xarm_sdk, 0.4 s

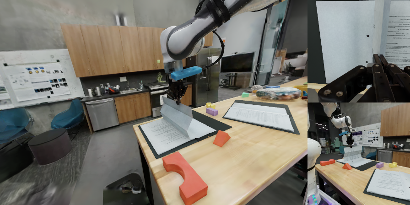R 538 98 187, -1 -13 -99, 19 97 -13, 1. Camera 152 499 369, 81 -51 -30, -56 -82 -10
arm.set_servo_cartesian([537.8, 97.6, 186.6, -172.4, 0.7, 168.8])
arm.set_gripper_position(10)

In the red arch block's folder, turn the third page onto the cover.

arm.set_servo_cartesian([529.7, 77.7, 186.9, -177.8, -0.1, 170.3])
arm.set_gripper_position(0)
